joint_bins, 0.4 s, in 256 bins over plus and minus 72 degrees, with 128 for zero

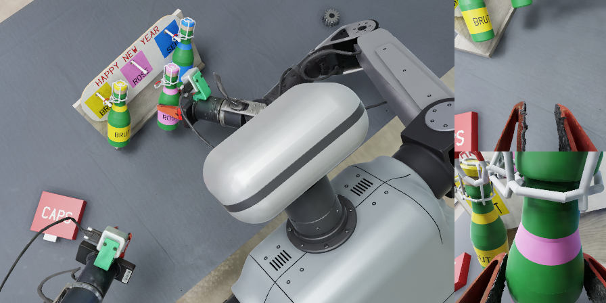R joints 1 151 -54 -110 -68 109, 439 -2 133, 81 49 -31, 29 -81 -51, 52. L joints -13 85 -28 32 26 4, 259 258 187, 41 -63 -66, -89 -42 -15, 22. Camera 90 121 1064, 18 -15 -97, -64 -76 0

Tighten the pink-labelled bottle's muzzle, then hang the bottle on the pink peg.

130 128 126 130 130 129 32 124 126 130 124 136 108 66
